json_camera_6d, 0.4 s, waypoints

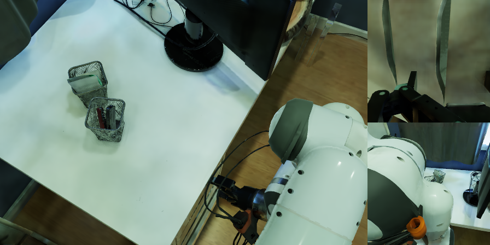R 90 197 1228, -74 -19 64, -43 -60 -68, 88. Camera 1051, 0 -44 -90
{"arm": {"position": [0.090, 0.197, 1.228], "rotation": [-0.510, 0.780, -0.363, -0.431, -0.597, -0.676], "gripper": 0.088}}

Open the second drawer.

{"arm": {"position": [0.094, 0.250, 1.251], "rotation": [-0.501, 0.777, -0.382, -0.272, -0.560, -0.783], "gripper": 0.088}}
